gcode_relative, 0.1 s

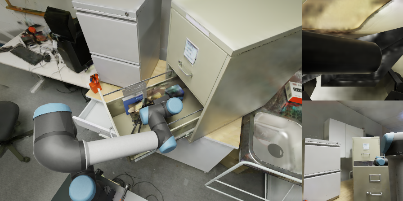R 529 -176 218, 26 33 -91, 79 -62 0, 75. Camera 24 -355 1105, 53 25 -81, 42 -91 -1

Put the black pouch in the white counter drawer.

G91 G1 X0.0 Y0.0 Z0.0 A0.1 B0.1 C-0.2 S34.9
